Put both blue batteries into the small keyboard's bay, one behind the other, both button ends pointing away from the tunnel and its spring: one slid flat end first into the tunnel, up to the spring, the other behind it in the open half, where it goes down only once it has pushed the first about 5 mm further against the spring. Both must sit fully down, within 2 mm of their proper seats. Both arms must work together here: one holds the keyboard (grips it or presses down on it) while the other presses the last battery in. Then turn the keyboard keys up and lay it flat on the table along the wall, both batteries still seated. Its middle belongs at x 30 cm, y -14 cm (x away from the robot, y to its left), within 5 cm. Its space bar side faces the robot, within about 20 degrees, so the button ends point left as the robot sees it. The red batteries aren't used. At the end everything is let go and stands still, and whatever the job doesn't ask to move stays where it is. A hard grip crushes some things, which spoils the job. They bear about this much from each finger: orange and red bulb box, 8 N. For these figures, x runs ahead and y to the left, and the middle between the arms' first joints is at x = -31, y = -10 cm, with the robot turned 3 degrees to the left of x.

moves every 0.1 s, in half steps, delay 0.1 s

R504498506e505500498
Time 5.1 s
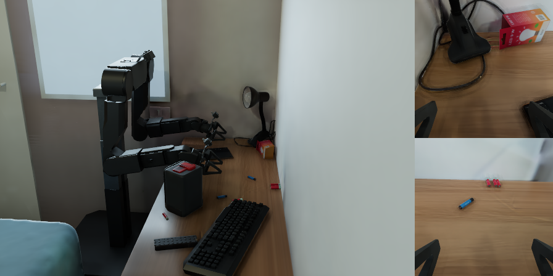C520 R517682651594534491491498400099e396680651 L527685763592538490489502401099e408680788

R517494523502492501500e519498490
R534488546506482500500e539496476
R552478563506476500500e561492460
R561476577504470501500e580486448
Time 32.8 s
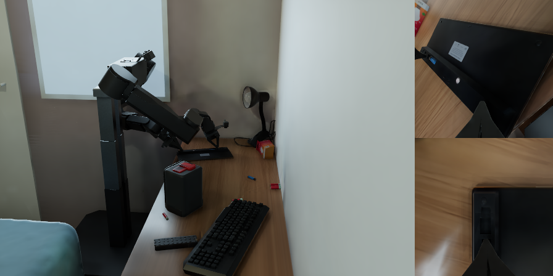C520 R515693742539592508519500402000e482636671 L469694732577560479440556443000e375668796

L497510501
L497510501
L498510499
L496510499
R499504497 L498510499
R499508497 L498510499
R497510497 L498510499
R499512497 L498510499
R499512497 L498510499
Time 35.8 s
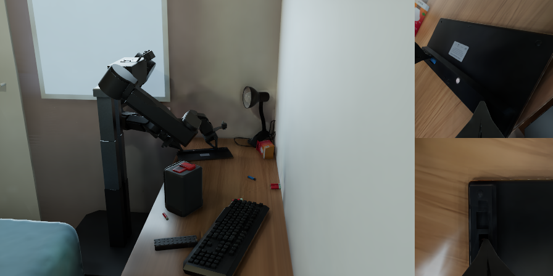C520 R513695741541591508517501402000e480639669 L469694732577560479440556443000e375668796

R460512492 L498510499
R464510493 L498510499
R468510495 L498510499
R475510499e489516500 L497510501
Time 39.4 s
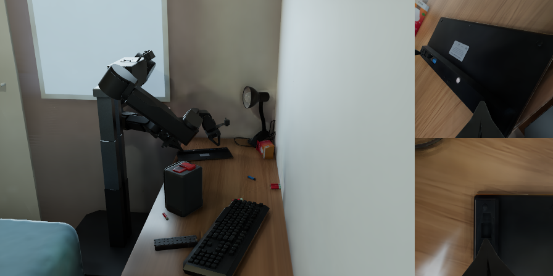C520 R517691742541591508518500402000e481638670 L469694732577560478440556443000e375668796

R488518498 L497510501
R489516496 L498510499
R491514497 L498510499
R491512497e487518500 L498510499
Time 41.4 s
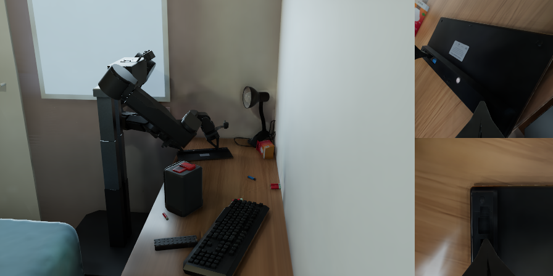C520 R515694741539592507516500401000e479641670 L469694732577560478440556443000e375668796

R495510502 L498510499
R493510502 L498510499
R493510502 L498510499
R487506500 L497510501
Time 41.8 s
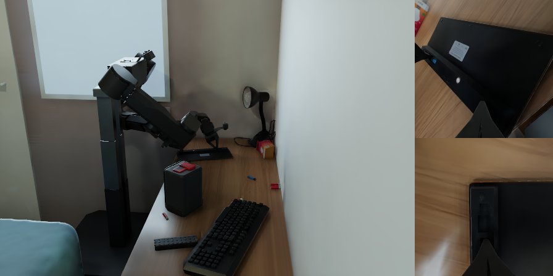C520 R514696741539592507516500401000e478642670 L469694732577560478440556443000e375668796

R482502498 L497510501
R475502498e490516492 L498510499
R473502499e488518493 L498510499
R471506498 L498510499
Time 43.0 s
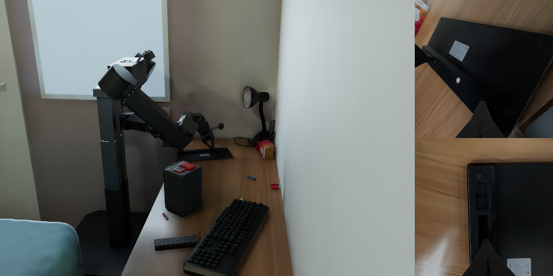C520 R508694739538592505515499401000e477644669 L469694732577560478440556443000e375668796

R514464484 L498510499
R523462470502498494500 L498510499
R524468464 L497510501
R515476482 L497510501
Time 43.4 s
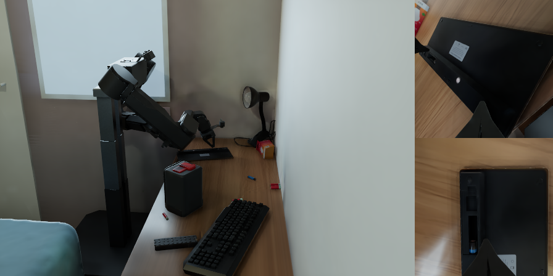C520 R510690735538592506516499401000e478642665 L469694732577560478440556443000e375668796

R509480499 L498510499
R504484508 L498510499
R504486508 L498510499
R504486506 L498510499
R504486506 L497510501
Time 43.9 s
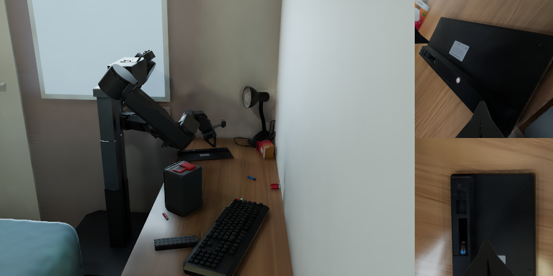C520 R511689733539592506516500401000e478641662 L469694732577560478440556443000e375668796

R502488505 L497510501
R501494504 L498510499
L498510499
L498510499
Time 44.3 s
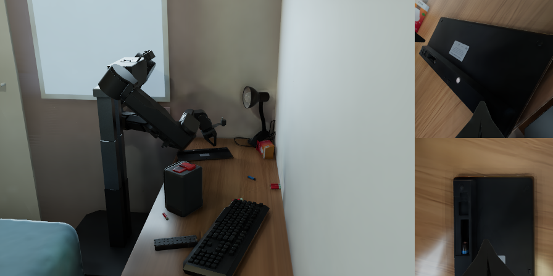C520 R511688733540592506516500401000e479640662 L469694732577560478440556443000e375668796

L498510499
L498510499
L498510499
R513498475501508503531 L497510501
R528496453502518507531 L497510501
R547496421503528510523 L498510499
R559498402503532510505 L498510499
R563508389500538511500 L498510499
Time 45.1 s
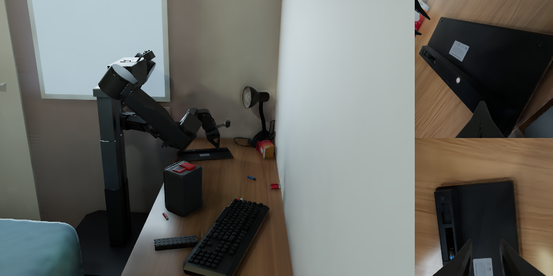C520 R516686725535593505505503400030e479639657 L469694732577560478440556443000e375668796

R564512387502540513500 L497510501
R563512389502538513500 L497510501
R565512383502540513500e500478453 L498510499
R566514381502540513500e502474458 L498510499
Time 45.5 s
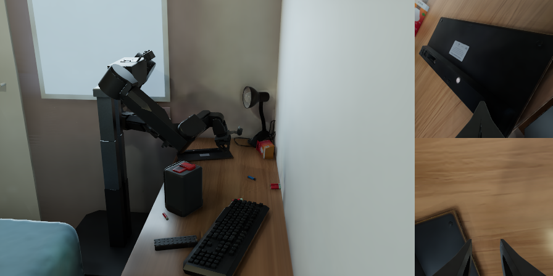C520 R527688705526597500481506402030e478638647 L469694732577560478440556443000e375668796

R571508379498540510500 L498510499
R564514383502540513500 L498510499
R560518381501540515500 L498510499
R559518377501542515500 L497510501
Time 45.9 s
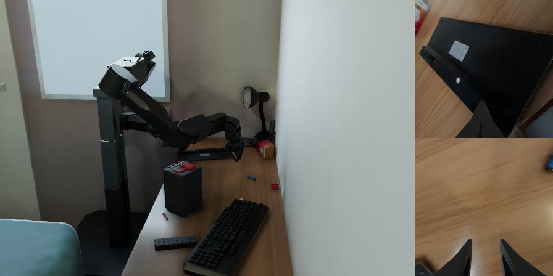C520 R540690686517598497457505410030e479633641 L469694732577560478440556443000e375668796

R562516376501542515500 L498510499
R552516391500538513500 L498510499
R543516405500534513500 L498510499
R525516447502524511500 L498510499
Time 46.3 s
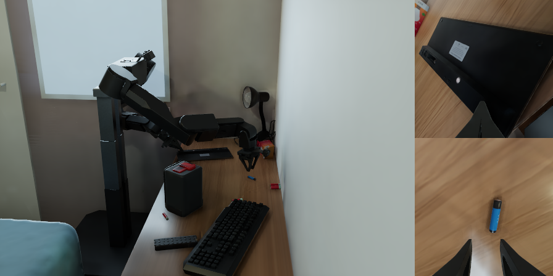C520 R551691663508600495436502423030e481628641 L469694732577560478440556443000e375668796

R516512461499518508500 L498510499
R503512480501510504500 L497510501
R497510490501506504500 L497510501
R496508499e502494501 L498510499
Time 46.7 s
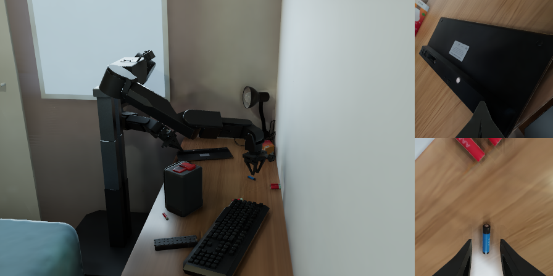C520 R555692657504600495429500429030e484623645 L469694732577560478440556443000e375668796

R496506499 L498510499
R499500496 L498510499
R499502496 L498510499
R499504497 L498510499
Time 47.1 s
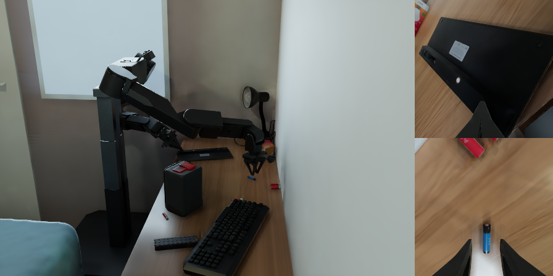C520 R555693657503600497429500430030e485623645 L469694732577560478440556443000e375668796

R499504497 L498510499
L498510499
L497510501
L497510501
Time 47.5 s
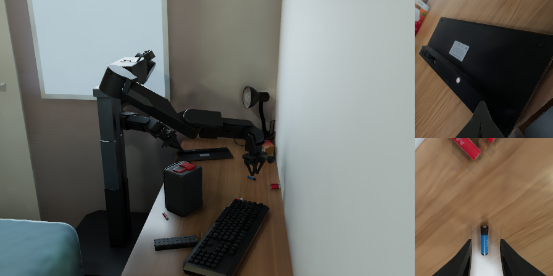C520 R554693656503600497428500430030e485623645 L469694732577560478440556443000e375668796

L498510499
L498510499
L498510499
L498510499
R499508502 L498510499
R499518504 L497510501
R495528507 L498510499
R494534506502504501500 L498510499
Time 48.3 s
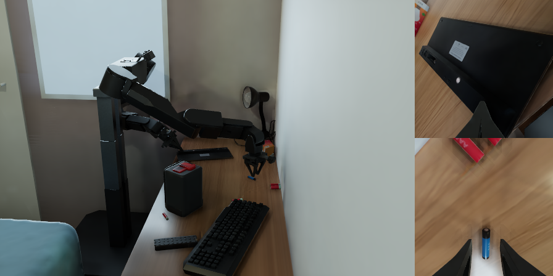C520 R555694656504600495429499429030e485623647 L469694732577560478440556443000e375668796

R492532504504504501500 L498510499
R486534503505504504500 L497510501
R485532501502504505500 L498510499
R486528503 L498510499
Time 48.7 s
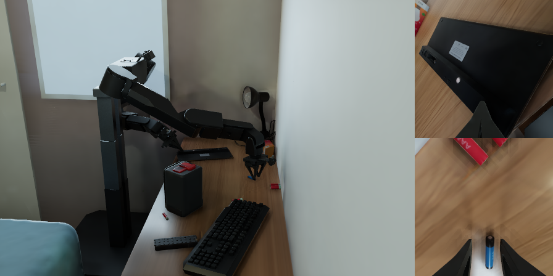C520 R556697656505600494429500430030e486624649 L469694732577560478440556443000e375668796

R488520504 L498510499
R490514505 L497510501
R490514503 L497510501
R490514503 L498510499
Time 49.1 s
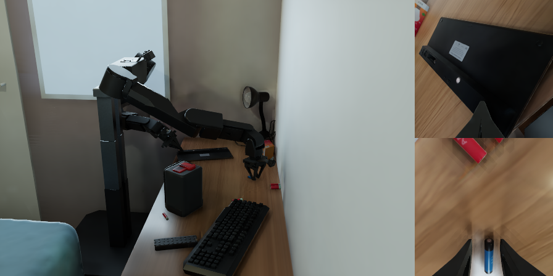C520 R556699656505600494429499430030e486624650 L469694732577560478440556443000e375668796

R490514505 L498510499
R492512504 L498510499
R495508502 L498510499
R497504501 L498510499
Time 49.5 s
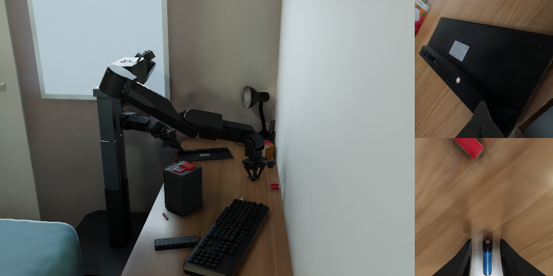C520 R555700657504600495428499431030e485624650 L469694732577560478440556443000e375668796

R496504501 L497510501
R497504501 L497510501
R497504501 L498510499
R497504501 L498510499
R497504501 L498510499
R497504501 L498510499
R497504501 L498510499
R497504501 L498510499
R497504501 L497510501
R497504501502500501470 L497510501
R497504501502500501470 L498510499
R499500497498498499484 L498510499
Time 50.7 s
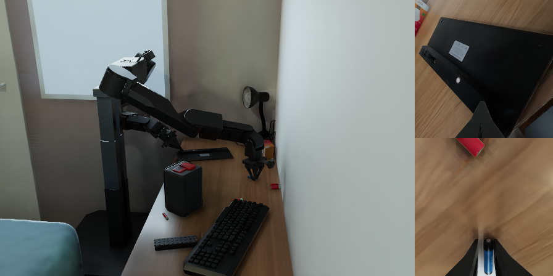C520 R555700657504600496428500431012e485624650 L469694732577560478440556443000e375668796

R496498494497500501492 L498510499
R498500493498500499492 L498510499
R500498494498500499492 L498510499
R499498491 L497510501
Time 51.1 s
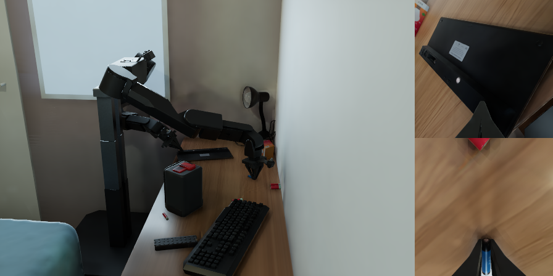C520 R555700658504600496428500430009e485625650 L469694732577560478440556443000e375668796

R501500492 L498510499
R493484514497492497492 L498510499
R483466534496486494492 L498510499
R481456565495472485492 L497510501
R484444586496466482492 L498510499
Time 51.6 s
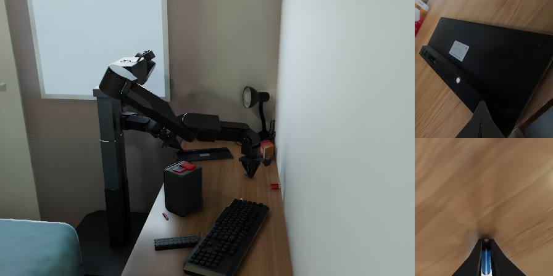C520 R550698663504600496431500428009e483628647 L469694732577560478440556443000e375668796

R477448611497460480492 L498510499
R469456614495460479492 L498510499
R461468615494460481492 L497510501
R461474614494460481492 L498510499
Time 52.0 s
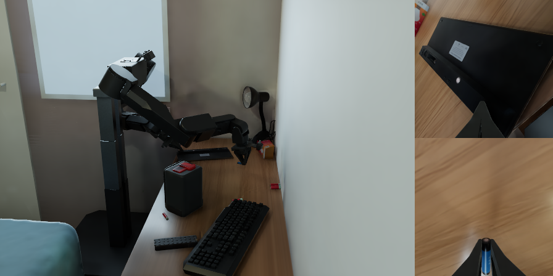C520 R544691683516599495450504414009e480632645 L469694732577560478440556443000e375668796

R462476618494460481492 L498510499
R458476627496460482492 L498510499
R457478631496458482492 L498510499
R458480623496460482492 L498510499
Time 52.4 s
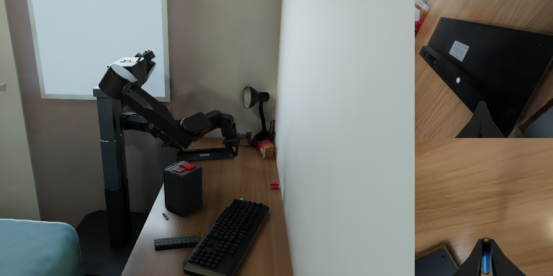C520 R535689705527596497474505404009e481635651 L469694732577560478440556443000e375668796

R457484619495462483492 L497510501
R457486619496462482492 L497510501
R460488611496464482492 L498510499
R461490603495468485492 L498510499
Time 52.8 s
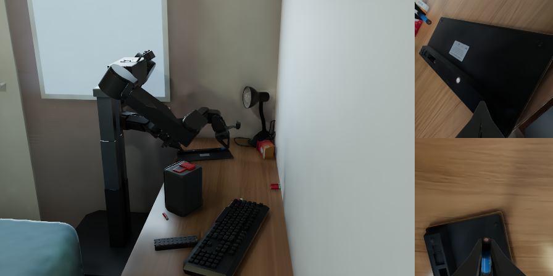C520 R526687727537593503499503400009e482636662 L469694732577560478440556443000e375668796

R471494575496476488492 L498510499
R478496554498480489492 L498510499
R488502521496490492492 L498510499
R492504505498496495492 L497510501
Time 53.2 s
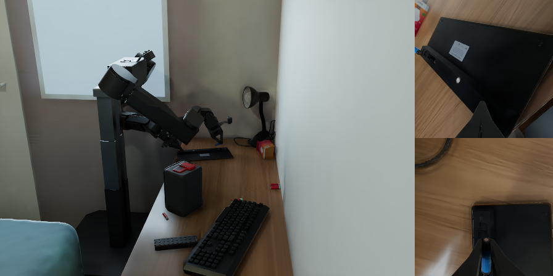C520 R520688741542591507515501401009e481637670 L469694732577560478440556443000e375668796

R498500499 L497510501
R498500499 L498510499
R501496496 L498510499
R503494497 L498510499
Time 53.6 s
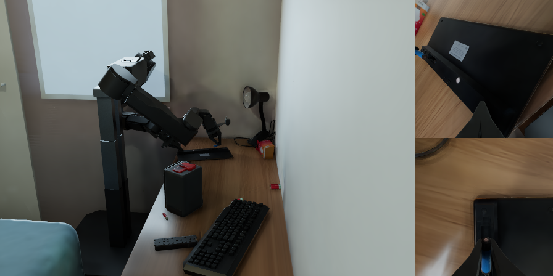C520 R518690742542590508516501401009e480639671 L469694732577560478440556443000e375668796

R507492498 L498510499
R507492498e498504499 L498510499
R507492498e498504499 L498510499
R504498499 L497510501
